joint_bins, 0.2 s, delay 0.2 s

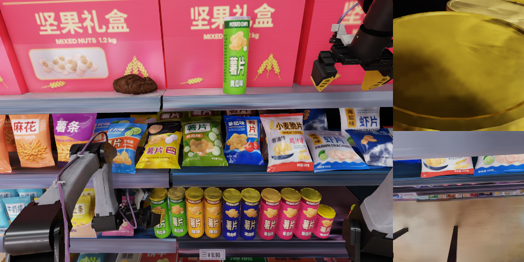R joints -13 76 97 -84 -5 -10, 270 -330 318, 47 -2 -88, -3 -100 0, 93. L joints 8 178 72 77 65 24, 417 187 -186, 49 -85 -21, -86 -51 5, 92. Camera -238 -4 427, 92 4 -40, 3 -100 -3

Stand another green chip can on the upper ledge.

128 128 128 128 128 128 255 128 128 128 128 128 129 255
